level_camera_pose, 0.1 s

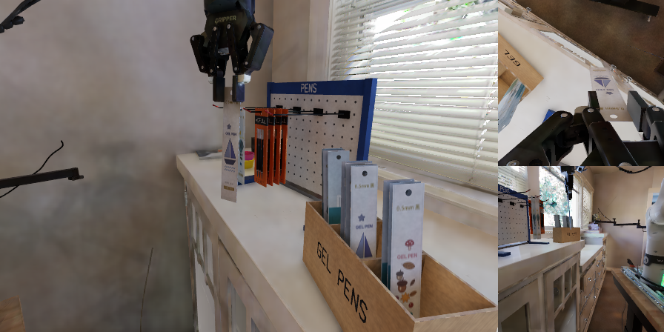R -31 6 425, -3 100 -9, -83 3 56, 33. Camera 272, 0 27 96, 100 0 0
R492502356497600491417503556033

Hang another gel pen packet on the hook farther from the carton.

R489503365499600494424503565019
